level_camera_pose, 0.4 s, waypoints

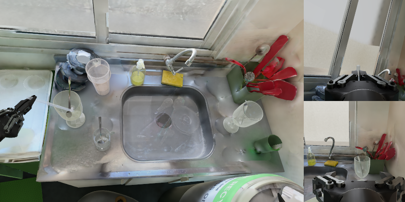R 537 590 19, -12 27 96, 99 -1 12, 103. L -246 590 262, 58 -11 81, 78 -23 -59, 5. Camera 863, 16 89 43, 98 -18 0
R634647255488527596599499512103 L439647315558489581578477441005

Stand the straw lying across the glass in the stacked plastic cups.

L423612307557489581578479442000
